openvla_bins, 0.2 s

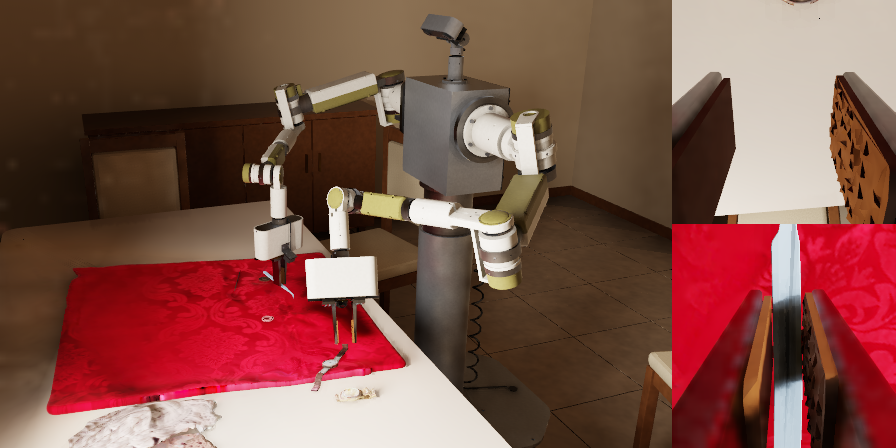R -154 152 1939, -2 93 36, -70 25 -67, 9. L 20 238 1495, 5 98 -17, 100 -4 8, 30. Camera 867, 0 -94 -34

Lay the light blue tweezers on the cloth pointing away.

128 128 127 128 128 128 6 128 128 128 128 128 128 89
